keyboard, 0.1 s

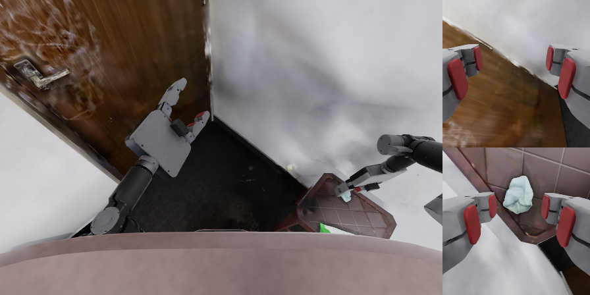R 578 937 292, 0 100 0, -99 0 -15, 80. L -89 509 455, 30 22 93, 49 80 -35, 106. Base. Camera 975, 0 88 48, 100 0 0

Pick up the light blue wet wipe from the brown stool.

R> f1 w2
